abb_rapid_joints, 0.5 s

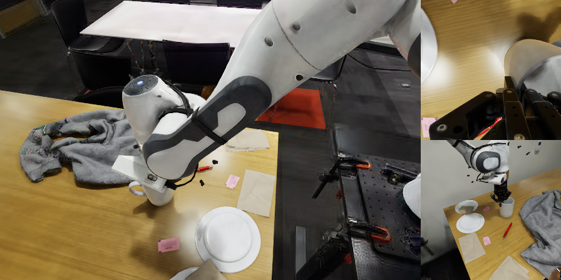R joints 17 53 -14 -88 15 139 98, 693 62 105, 0 -1 -100, 98 -21 0, 7. Camera 477 406 696, 16 -67 -73, -97 -23 -1
MoveAbsJ [17.1,53.4,-13.9,-87.9,15.0,139.0,98.1], vmax, fine, tool0;
g_MoveTo 7.4;

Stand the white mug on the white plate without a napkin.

MoveAbsJ [16.1,38.6,-10.2,-108.5,9.6,146.0,71.7], vmax, fine, tool0;
g_MoveTo 0.0;
